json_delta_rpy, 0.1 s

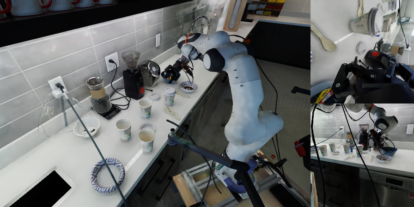R 670 88 127, -13 74 -66, -12 65 75, 84. Camera -254 540 743, 72 -28 -64, -36 -93 0

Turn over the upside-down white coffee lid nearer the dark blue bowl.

{"arm": {"position": {"x": 0.2, "y": 0.2, "z": 0.4}}}
